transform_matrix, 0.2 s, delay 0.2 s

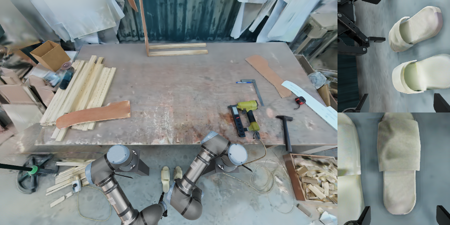R -159 -31 -632, 18 -2 -98, -8 -100 0, 88. L -233 123 -613, 84 -29 -46, -43 15 -89, 87. Camera -181 33 1040, 49 2 -87, 1 -100 -2
right matrix: 0.981 -0.085 0.176 -0.159 -0.083 -0.996 -0.018 -0.031 0.177 0.003 -0.984 -0.632; gripper: 0.088
left matrix: -0.323 -0.432 0.842 -0.233 -0.946 0.148 -0.287 0.123 -0.001 -0.890 -0.457 -0.613; gripper: 0.087

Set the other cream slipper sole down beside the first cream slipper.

right matrix: 0.981 -0.084 0.173 -0.161 -0.083 -0.996 -0.017 -0.031 0.173 0.003 -0.985 -0.627
left matrix: -0.323 -0.432 0.842 -0.233 -0.946 0.149 -0.287 0.123 -0.002 -0.890 -0.457 -0.613; gripper: 0.088
